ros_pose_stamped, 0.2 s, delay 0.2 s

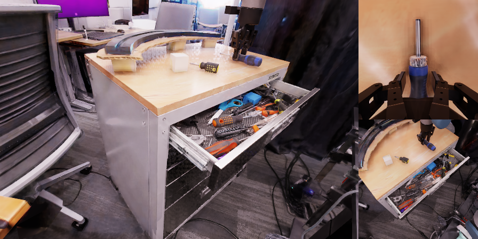R 622 -40 29, 0 0 -100, 0 -100 0, 42. Camera 243 613 186, 60 -57 -56, -65 -76 8
pose: {position: {x: 0.6216, y: -0.0395, z: 0.0291}, orientation: {x: 1.000, y: 0.001, z: -0.001, w: 0.002}}
gripper: {position: 0.0422}

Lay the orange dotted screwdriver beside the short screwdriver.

pose: {position: {x: 0.6154, y: -0.0322, z: 0.0747}, orientation: {x: 0.998, y: -0.055, z: 0.002, w: -0.010}}
